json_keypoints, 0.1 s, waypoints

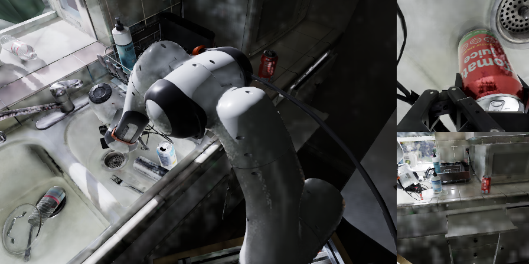R 591 377 -118, 34 2 -94, -8 100 0, 62. Camera -131 215 709, 62 -13 -77, -22 -98 -1
{"arm": {"points": [550.6, 374.0, -4.8, 594.5, 336.1, -117.6, 587.8, 417.6, -117.9]}}

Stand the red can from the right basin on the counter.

{"arm": {"points": [546.8, 371.0, 19.9, 591.0, 333.0, -92.7, 584.2, 414.7, -93.1]}}
